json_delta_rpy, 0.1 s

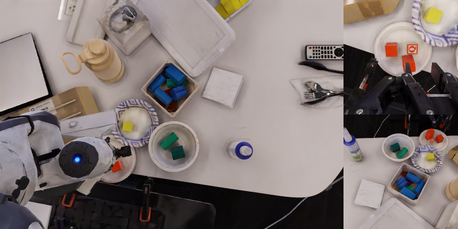R 278 11 148, 0 0 -100, 37 -93 0, 36. Camera 338 -153 1177, 8 1 -100, 17 -98 0

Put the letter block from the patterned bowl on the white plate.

{"done": true}
